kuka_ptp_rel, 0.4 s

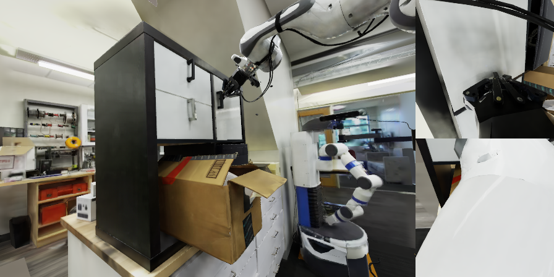R joints 28 17 -54 -80 40 141 -119, 769 -209 610, 82 -9 -57, -56 11 -82, 1. Camera 367 522 356, 57 -82 6, -82 -57 -5

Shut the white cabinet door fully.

PTP_REL {A1 0.03, A2 0.01, A3 -0.07, A4 0.10, A5 -0.26, A6 -0.27, A7 0.25}
GRIP(0.3)
